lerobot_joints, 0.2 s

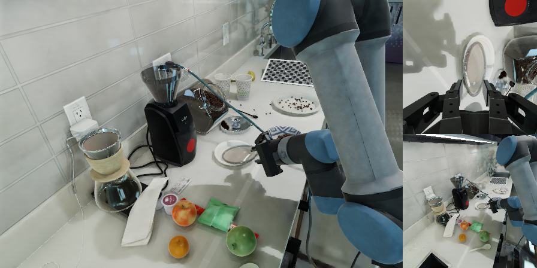R joints -219 -52 160 -251 -86 -93, 404 -132 80, 66 -44 -61, 51 -35 79, 30. Camera 223 529 619, 42 -72 -55, -88 -46 -7
{"j1.pos": -219.1, "j2.pos": -51.6, "j3.pos": 159.8, "j4.pos": -250.6, "j5.pos": -85.8, "j6.pos": -92.9, "grip.pos": 36}

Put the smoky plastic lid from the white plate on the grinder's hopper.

{"j1.pos": -219.0, "j2.pos": -46.2, "j3.pos": 155.9, "j4.pos": -252.0, "j5.pos": -85.9, "j6.pos": -92.9, "grip.pos": 36}
